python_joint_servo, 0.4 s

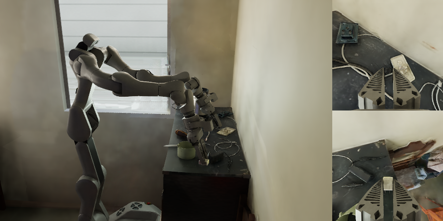R joints 7 -48 -78 -54 123 -59 -45, 675 -409 58, 33 -10 -94, -29 -96 0, 34. L joints 18 -15 -9 -45 -38 44 54, 779 118 35, 53 9 -84, 48 -85 22, 29. Camera 614 -1771 814, -9 94 -34, 100 10 0
right.servo_j([0.127, -0.832, -1.366, -0.935, 2.149, -1.021, -0.780])
right.gripper.move(0.034)
left.servo_j([0.310, -0.264, -0.153, -0.787, -0.665, 0.775, 0.947])
left.gripper.move(0.029)

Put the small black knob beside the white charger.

right.gripper.move(0.021)
left.servo_j([0.284, -0.251, -0.149, -0.710, -0.653, 0.726, 0.912])
left.gripper.move(0.031)
